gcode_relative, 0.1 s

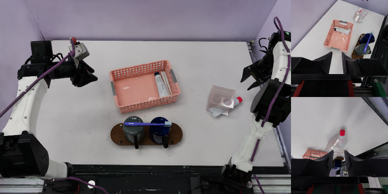R 387 -429 142, 3 5 -100, -88 -48 -5, 42. L 351 203 265, 43 -80 -41, -88 -47 0, 33. Camera -167 0 952, 52 1 -86, 0 -100 -1

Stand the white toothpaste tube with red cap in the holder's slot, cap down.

T1 G91 G1 X-0.3 Y0.2 Z-3.5 A0.0 B0.0 C0.0 S42.0
T2 G91 G1 X0.0 Y0.0 Z0.0 A0.0 B0.0 C0.0 S33.7
